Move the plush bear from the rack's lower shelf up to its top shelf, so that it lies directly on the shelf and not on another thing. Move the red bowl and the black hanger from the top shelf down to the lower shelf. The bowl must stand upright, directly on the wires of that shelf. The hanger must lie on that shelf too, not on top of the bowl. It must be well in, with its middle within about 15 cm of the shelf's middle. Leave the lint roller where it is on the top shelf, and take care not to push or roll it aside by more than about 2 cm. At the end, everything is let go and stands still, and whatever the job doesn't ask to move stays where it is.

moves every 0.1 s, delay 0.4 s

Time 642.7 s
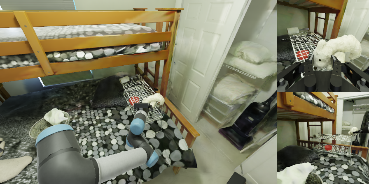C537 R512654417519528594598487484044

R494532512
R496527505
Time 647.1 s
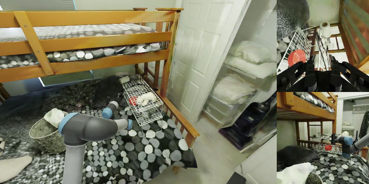C537 R460675470529512595511401509035

hold
R502499500
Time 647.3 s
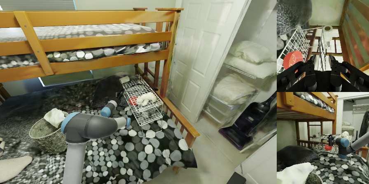C537 R456677475529509595498401510035

R502499500
hold
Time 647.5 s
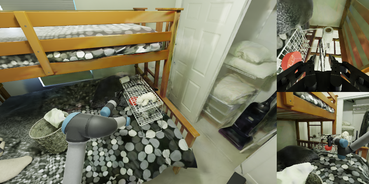C537 R455677476529509595496401510035

hold
hold
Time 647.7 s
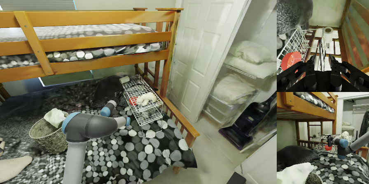C537 R455677476529509595495401510035

R505502511
R509505521
R512506530
R511506530
R508504525
R506504519
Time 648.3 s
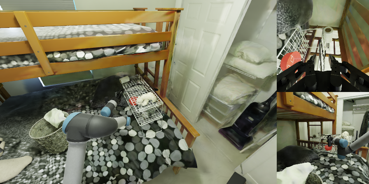C537 R457677479529508595495401510035

R503503509499499501464
R502502504499499501464
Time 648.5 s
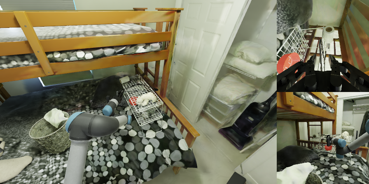C537 R458678483529508595495401510035

R501502500499500500467
R501499500500500500483
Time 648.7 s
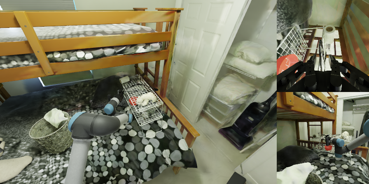C537 R460679489529508595495401510035

R501499500500500500493
R499500500500500500493
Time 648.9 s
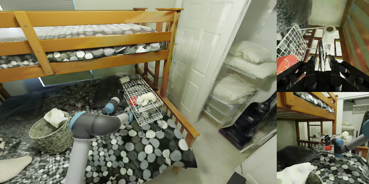C537 R460679490528509596496401511017

R500500500500500500493
hold
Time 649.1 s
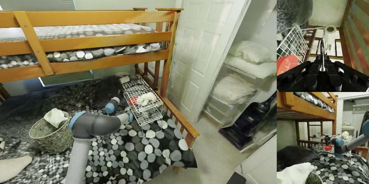C537 R460679490528509596495401511007

hold
hold
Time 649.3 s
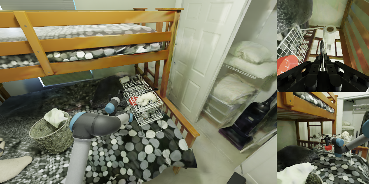C537 R460679490528509596496401511007

hold
hold
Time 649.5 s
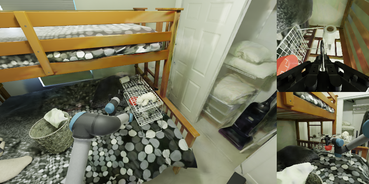C537 R460679490528509596496401511007

hold
hold
